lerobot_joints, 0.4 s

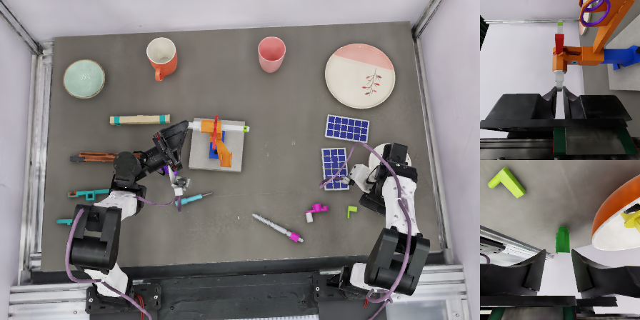R joints -18 88 53 -55 12 -74, 202 -443 56, -9 -18 -98, 83 -56 3, 54. L joints -11 105 38 69 53 89, 419 112 177, 45 -89 1, 1 -1 -100, 12. Camera -14 -11 1441, 26 -1 -97, -5 -100 0
{"right_j1.pos": -18.3, "right_j2.pos": 88.1, "right_j3.pos": 53.0, "right_j4.pos": -55.3, "right_j5.pos": 11.9, "right_j6.pos": -73.6, "right_grip.pos": 63, "left_j1.pos": -10.6, "left_j2.pos": 104.9, "left_j3.pos": 38.0, "left_j4.pos": 69.5, "left_j5.pos": 52.7, "left_j6.pos": 88.7, "left_grip.pos": 14}

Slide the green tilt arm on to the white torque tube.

{"right_j1.pos": -19.2, "right_j2.pos": 89.6, "right_j3.pos": 51.6, "right_j4.pos": -51.3, "right_j5.pos": 11.9, "right_j6.pos": -74.4, "right_grip.pos": 63, "left_j1.pos": -10.6, "left_j2.pos": 104.9, "left_j3.pos": 38.0, "left_j4.pos": 69.5, "left_j5.pos": 52.7, "left_j6.pos": 88.7, "left_grip.pos": 0}
